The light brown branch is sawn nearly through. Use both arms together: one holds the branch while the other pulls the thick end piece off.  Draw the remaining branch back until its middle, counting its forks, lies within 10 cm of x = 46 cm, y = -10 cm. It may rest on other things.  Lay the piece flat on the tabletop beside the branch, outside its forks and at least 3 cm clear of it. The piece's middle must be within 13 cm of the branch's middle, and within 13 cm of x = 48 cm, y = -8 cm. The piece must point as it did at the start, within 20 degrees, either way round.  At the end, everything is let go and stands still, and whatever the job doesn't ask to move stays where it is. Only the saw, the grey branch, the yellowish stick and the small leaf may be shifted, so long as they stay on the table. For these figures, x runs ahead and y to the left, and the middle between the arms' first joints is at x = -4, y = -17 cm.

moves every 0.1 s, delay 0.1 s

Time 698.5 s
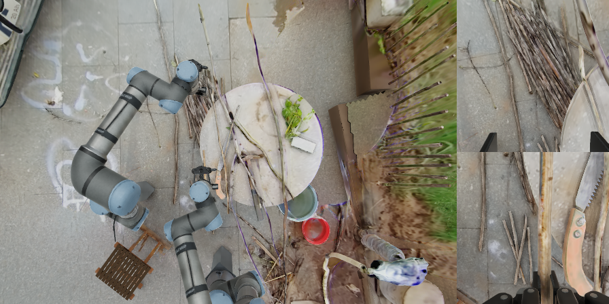C587 R470848233500600500600500505012 L451823337494600500599506485087

R497544628500501500490 L460495535500499493500
R498545613 L474497522500499496500
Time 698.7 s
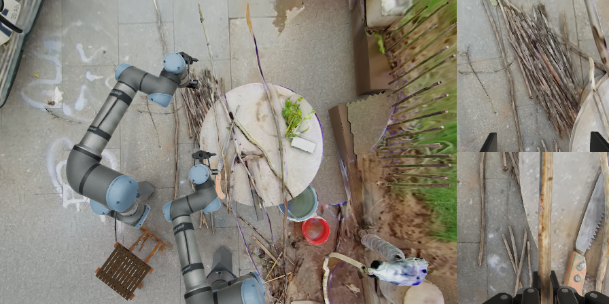C587 R470854252500600500600500505012 L444823343498600500599502486087

R499545600 L484498513
R499542577 L492498506
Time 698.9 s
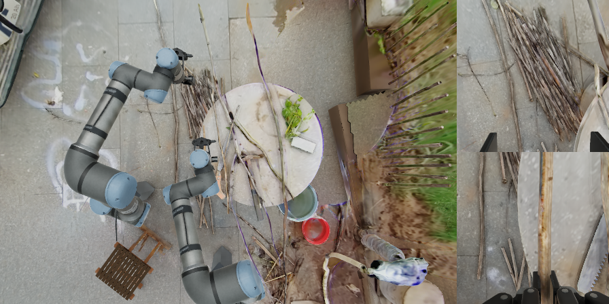C587 R469858262500600500600500504012 L442823345499600500599501486087

R500540558 L496498503
R500536537 L498498501
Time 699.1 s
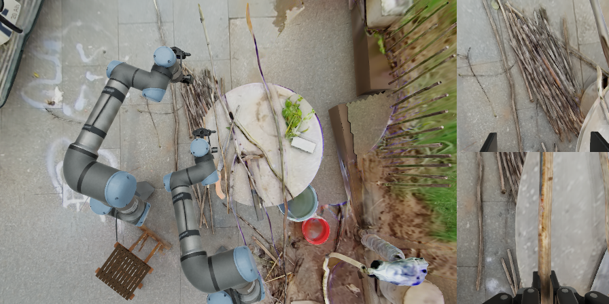C587 R469863271500600500600500504012 L441823346499600500599501486087

R500532522
R500526512
